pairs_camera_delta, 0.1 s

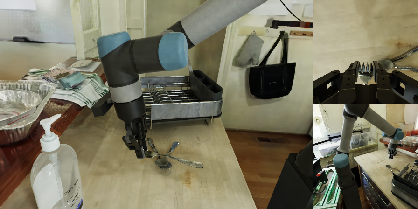R -42 121 577, 19 90 39, 19 -43 88, 25. Camera 461, 4 -90 -44

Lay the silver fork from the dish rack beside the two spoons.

position x=-1 y=+15 z=+8 rotation rx=-0.1 ry=+0.2 rz=-0.3 grip=-25
